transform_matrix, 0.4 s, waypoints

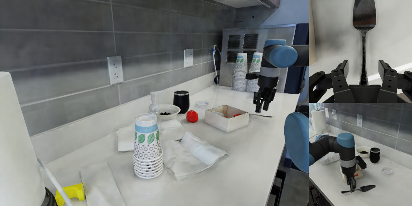R 409 -356 57, 4 0 -100, -14 -99 -1, 50. Camera 80 529 368, 75 -58 -31, -62 -78 -4
matrix: 0.989 -0.144 0.039 0.409 -0.144 -0.990 0.001 -0.356 0.039 -0.007 -0.999 0.057; gripper: 0.050

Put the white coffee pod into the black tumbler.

matrix: 0.967 -0.004 0.255 0.461 -0.091 -0.940 0.330 -0.245 0.238 -0.342 -0.909 0.110
